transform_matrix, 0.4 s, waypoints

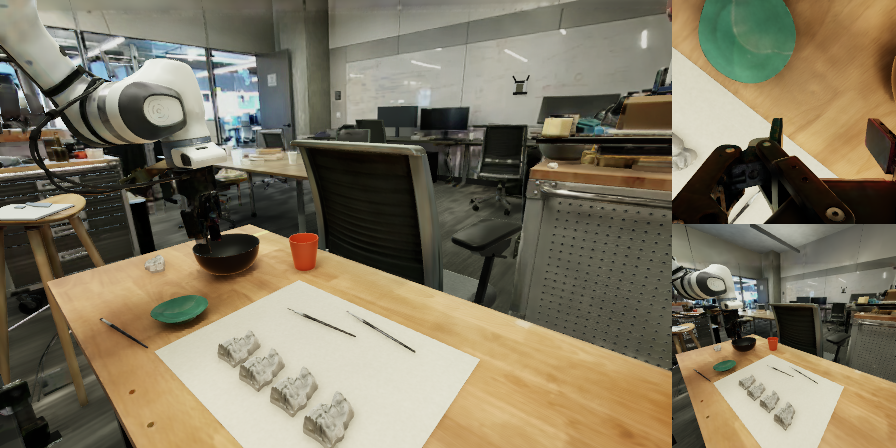R 546 172 135, 7 -2 -100, 73 69 4, 60. Camera 240 -468 387, 70 64 -31, 67 -74 -2
matrix: -0.684 0.726 0.071 0.546 0.726 0.687 -0.020 0.172 -0.063 0.039 -0.997 0.135; gripper: 0.060

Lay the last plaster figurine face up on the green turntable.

matrix: -0.372 0.923 0.094 0.559 0.928 0.370 0.042 0.277 0.004 0.103 -0.995 0.111; gripper: 0.059
